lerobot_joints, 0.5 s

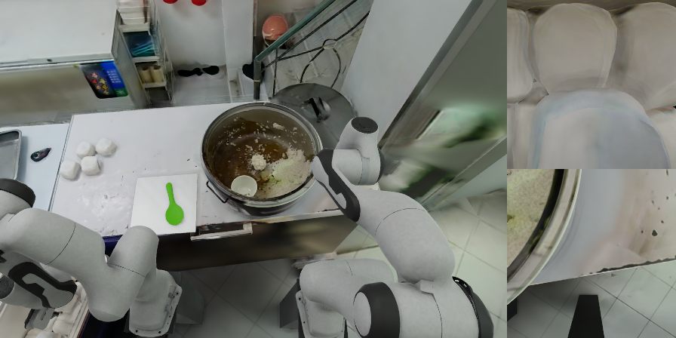R joints 6 -35 -9 -156 -6 121 47, 344 -323 577, -1 0 -100, -1 -100 0, 46. L joints 76 37 10 -145 -51 173 98, -46 675 216, -2 -9 -100, 99 -14 -1, 78. Camera -165 -37 1478, 50 0 -86, 4 -100 2
{"right_j1.pos": 6.0, "right_j2.pos": -35.5, "right_j3.pos": -8.5, "right_j4.pos": -156.2, "right_j5.pos": -5.9, "right_j6.pos": 120.8, "right_j7.pos": 47.3, "right_grip.pos": 59, "left_j1.pos": 75.6, "left_j2.pos": 36.9, "left_j3.pos": 9.6, "left_j4.pos": -145.0, "left_j5.pos": -51.5, "left_j6.pos": 173.3, "left_j7.pos": 98.3, "left_grip.pos": 100}

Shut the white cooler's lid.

{"right_j1.pos": 6.0, "right_j2.pos": -35.5, "right_j3.pos": -8.5, "right_j4.pos": -156.2, "right_j5.pos": -5.9, "right_j6.pos": 120.8, "right_j7.pos": 47.3, "right_grip.pos": 60, "left_j1.pos": 43.1, "left_j2.pos": 10.8, "left_j3.pos": 48.1, "left_j4.pos": -155.7, "left_j5.pos": -14.6, "left_j6.pos": 154.9, "left_j7.pos": 69.2, "left_grip.pos": 100}
